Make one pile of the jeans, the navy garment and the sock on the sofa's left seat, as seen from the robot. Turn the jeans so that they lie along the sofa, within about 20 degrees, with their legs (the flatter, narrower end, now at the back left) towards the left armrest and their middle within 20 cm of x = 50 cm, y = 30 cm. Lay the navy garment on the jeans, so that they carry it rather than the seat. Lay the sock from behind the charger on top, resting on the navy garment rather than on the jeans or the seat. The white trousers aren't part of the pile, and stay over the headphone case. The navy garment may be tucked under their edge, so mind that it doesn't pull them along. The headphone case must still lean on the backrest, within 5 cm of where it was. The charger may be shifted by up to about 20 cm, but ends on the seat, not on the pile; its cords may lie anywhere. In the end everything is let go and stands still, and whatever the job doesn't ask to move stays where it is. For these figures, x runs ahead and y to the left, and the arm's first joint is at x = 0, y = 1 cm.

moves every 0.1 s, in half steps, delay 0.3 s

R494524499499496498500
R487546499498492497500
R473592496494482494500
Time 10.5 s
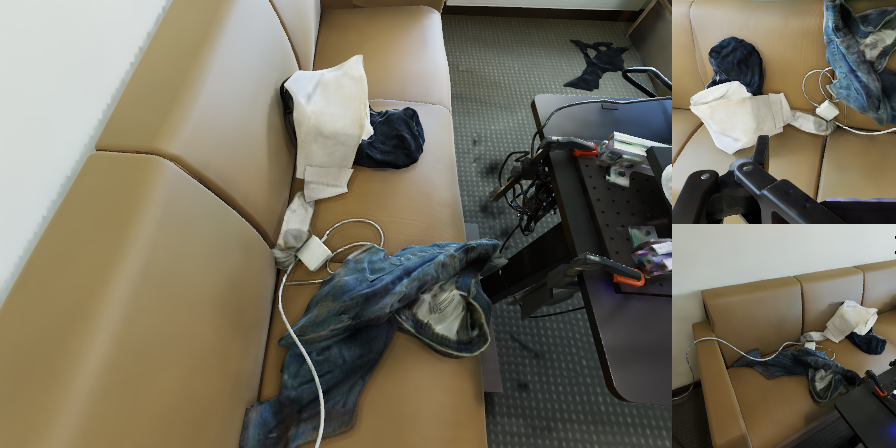C564 R573517305486596525489524403089e700463308

R462628493492474491500
R456660490490468488500
R455676489487466487500
R453682485486464485500
R453684485486464485500
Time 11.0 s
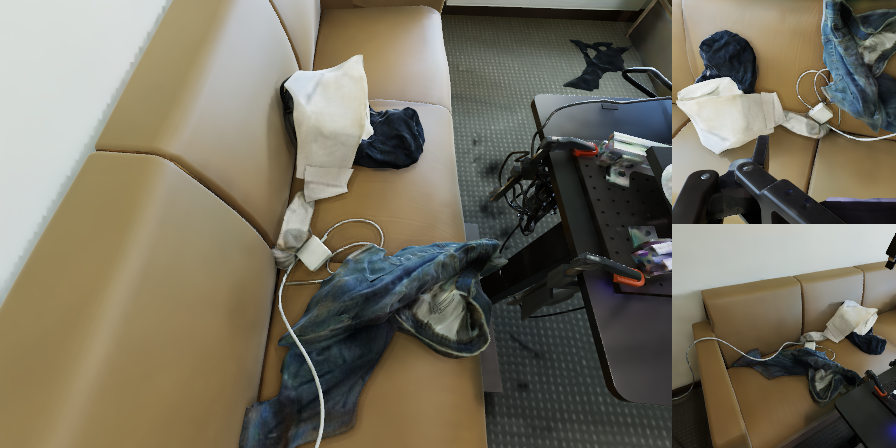C564 R569529305486596523498523403089e697460309

R451682486485464484500
R449682487485464484500
R448682488486464483500
R444684491489464483500
R444686493490464485500
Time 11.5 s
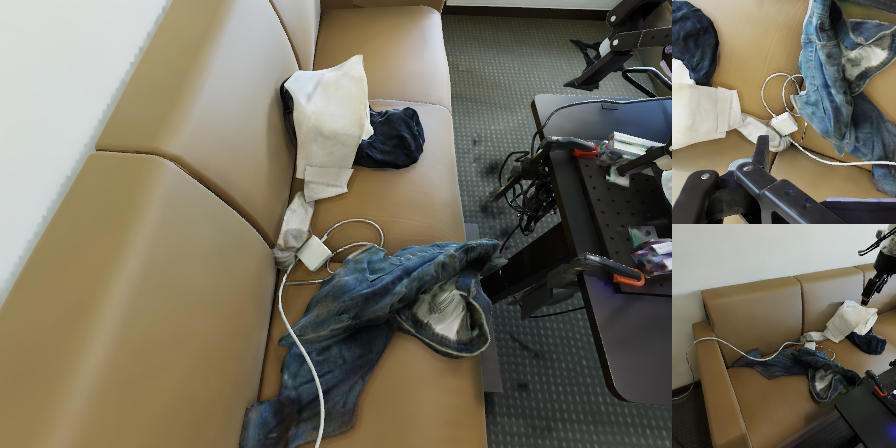C564 R561562303488598514521516404089e676450310

R440688498490466485500
R437690502491468487500
R438692504491470487500
R443696503494476490500
R447698503495480492500
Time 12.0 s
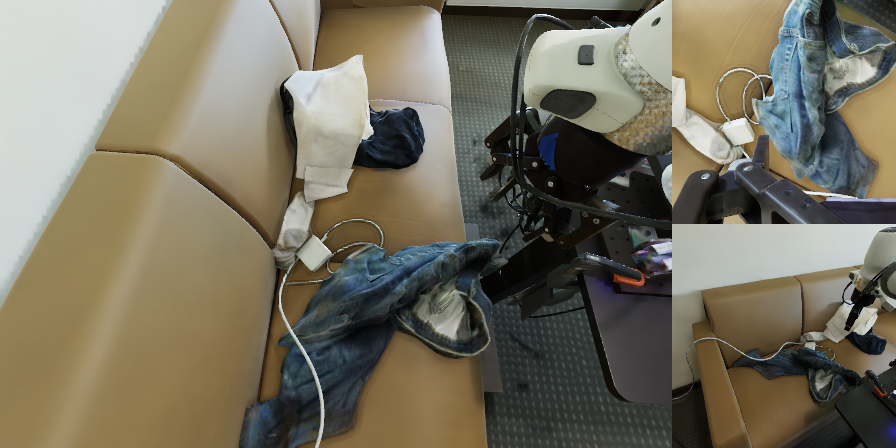C564 R554592301494600505541507409089e639445311

R456690502497486495500
R464680499498490497500
R472654497
R475630497
R478596500
